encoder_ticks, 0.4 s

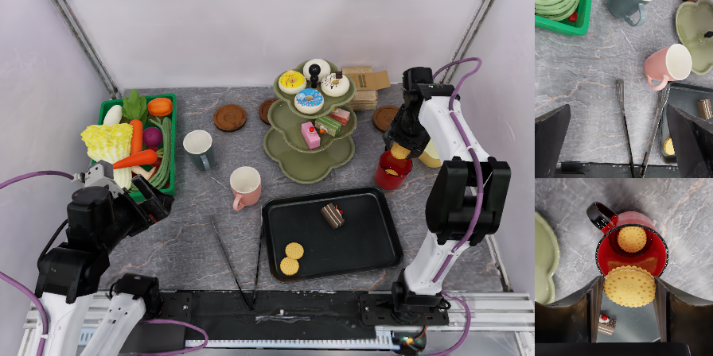R joints -2 104 89 -58 12 30, 379 -331 142, 30 -19 -94, -56 -83 0, 47. L joints -9 26 47 -55 -3 -34, 176 267 230, 83 -8 -55, 22 -87 45, 92. Camera -167 -26 940, 50 5 -86, 2 -100 -5
2021,3227,3060,1394,2180,2390,47,1951,2339,2577,1426,2017,1661,92

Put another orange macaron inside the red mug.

2017,3238,2966,1506,2183,2384,30,1951,2339,2577,1426,2017,1661,92
